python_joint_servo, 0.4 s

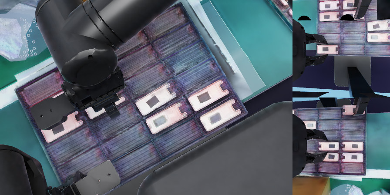R joints -96 -3 105 -97 -111 71 -18, 299 66 38, 1 1 -100, 100 -1 1, 49. L joints -114 62 -133 -159 96 70 25, 127 214 37, 1 0 -100, -100 0 -1, 43. Camera 154 35 755, 14 -8 -99, -49 -87 0
right.servo_j([-1.670, -0.052, 1.838, -1.692, -1.931, 1.237, -0.313])
right.gripper.move(0.049)
left.servo_j([-1.992, 1.075, -2.321, -2.778, 1.667, 1.230, 0.428])
left.gripper.move(0.043)

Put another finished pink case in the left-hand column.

right.servo_j([-1.648, -0.038, 1.850, -1.677, -1.892, 1.235, -0.288])
left.servo_j([-1.965, 1.067, -2.340, -2.766, 1.627, 1.218, 0.429])
left.gripper.move(0.032)
